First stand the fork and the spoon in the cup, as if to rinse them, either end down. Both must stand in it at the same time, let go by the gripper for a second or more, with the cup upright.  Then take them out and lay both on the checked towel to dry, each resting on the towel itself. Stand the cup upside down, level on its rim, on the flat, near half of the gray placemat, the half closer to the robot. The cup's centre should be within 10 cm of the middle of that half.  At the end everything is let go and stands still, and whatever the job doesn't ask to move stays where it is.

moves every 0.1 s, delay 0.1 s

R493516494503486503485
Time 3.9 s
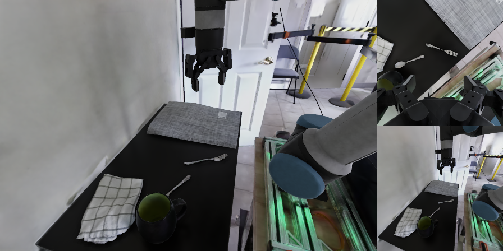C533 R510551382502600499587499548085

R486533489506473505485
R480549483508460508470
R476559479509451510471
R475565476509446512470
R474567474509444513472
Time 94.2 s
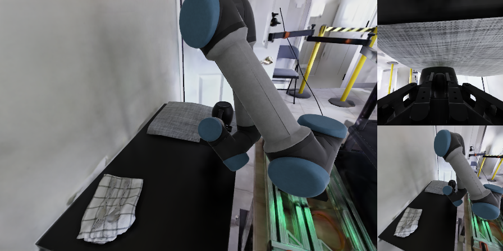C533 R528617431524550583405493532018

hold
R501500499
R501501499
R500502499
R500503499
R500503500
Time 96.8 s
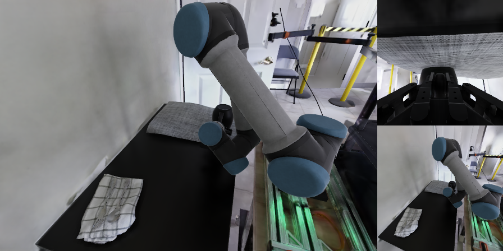C533 R528621431525549583406493532018

R500500500
hold
hold
hold
R500500500500500500528
R499500500500500500528
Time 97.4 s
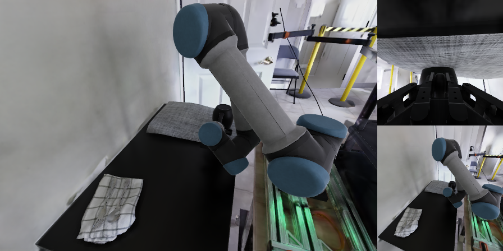C533 R528621431525549583406493532018

R499500500500500500528
R499500500500500500528
R499500500500500500517
hold
hold
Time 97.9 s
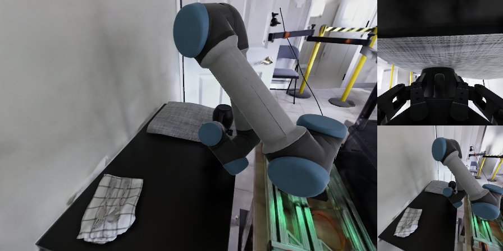C533 R528621431525550583406494532046

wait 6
R497492488
R493485475
R491472467
R490461462
R492458467
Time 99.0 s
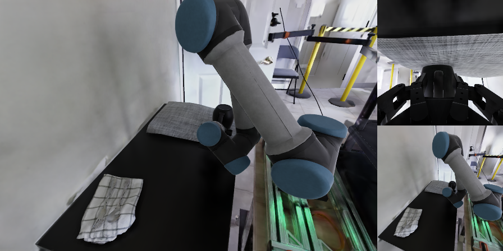C533 R527619428525550583406493532045

R494459473
R497470482
R499480489
R500489493
R501495496
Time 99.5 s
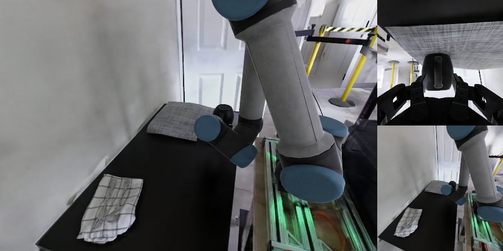C533 R525607420525549583406493532045

R501498498
hold
hold
hold
hold
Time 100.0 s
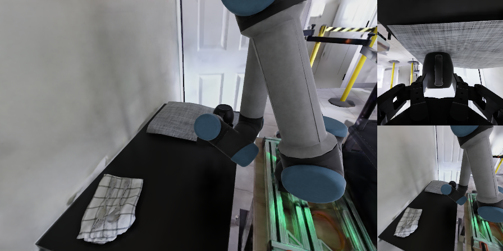C533 R525606419525549583406493532045

hold
hold
hold
hold
hold
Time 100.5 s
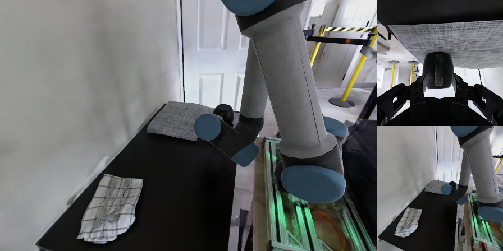C533 R525606419525549583406493532045

hold
hold
hold
hold
hold
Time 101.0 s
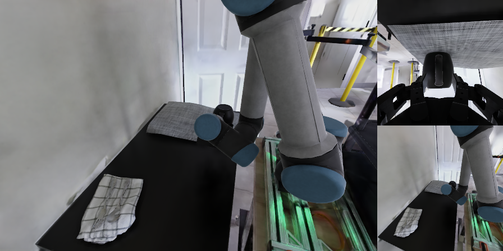C533 R525606419525549583406493532045

done
